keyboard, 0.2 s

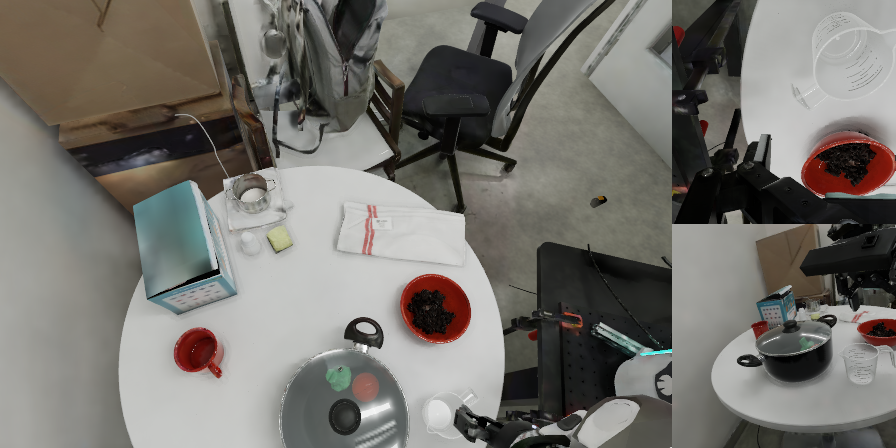R 263 701 -8, 4 95 31, -97 -4 22, 88. Camera 888, 0 89 46, 100 0 0

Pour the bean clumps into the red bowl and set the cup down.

esc
